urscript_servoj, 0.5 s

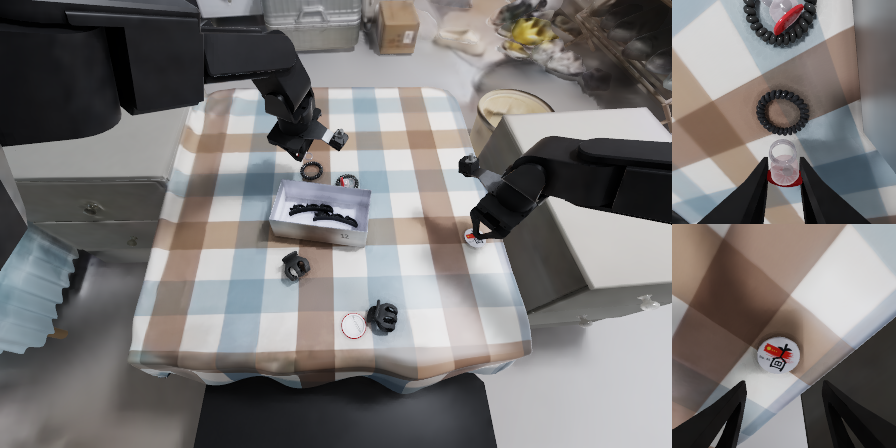R joints -63 51 98 -96 -73 -9 64, 497 -263 54, -1 0 -100, 66 -75 -1, 59. L joints 77 -13 -107 50 29 -57 -25, 662 104 65, 12 -2 -99, -90 41 -12, 24. Torso joints 219. Base. Camera 216 24 545, 49 0 -87, 1 -100 0
servoj([-1.1018, 0.8891, 1.7132, -1.6816, -1.2802, -0.1628, 1.1118]) # right
rq_move(104) # right
servoj([1.3439, -0.2229, -1.8639, 0.8707, 0.4982, -0.9932, -0.4447]) # left
rq_move(194) # left
set_torso([0.219])
set_base([0.000, 0.000, 0.0000])

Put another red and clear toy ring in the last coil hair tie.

rq_move(100) # right
servoj([1.3368, -0.2150, -1.8697, 0.8599, 0.4905, -0.9881, -0.4364]) # left
rq_move(230) # left
set_base([0.000, 0.000, -0.0004])
